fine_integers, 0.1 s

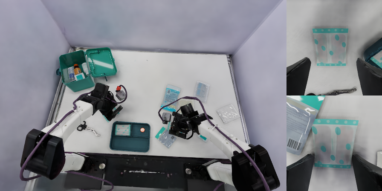R 217 -181 17, 6 36 -93, 98 -21 -2, 62. L 289 214 56, 25 -26 -93, -72 -69 1, 77. Camera 49 10 866, 39 2 -92, 5 -100 0
21733,-18150,1712,-22277,-18023,-4028,6213,28888,21374,5642,27151,-11553,5029,7696

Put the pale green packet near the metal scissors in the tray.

21727,-18327,1513,-22247,-18123,-4051,5729,28950,21386,5378,27156,-11554,5050,7661
